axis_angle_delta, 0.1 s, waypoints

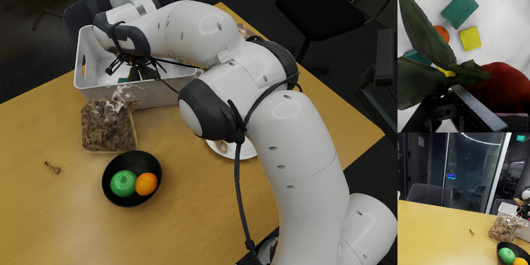R 812 -92 77, 21 -3 -98, 98 -2 21, 63. Camera 127 204 763, 37 -32 -87, -66 -75 0

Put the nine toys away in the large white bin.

position: 0.0 0.0 0.4; rotation: 0.47 -0.77 -0.43 0.4; gripper: 8.4
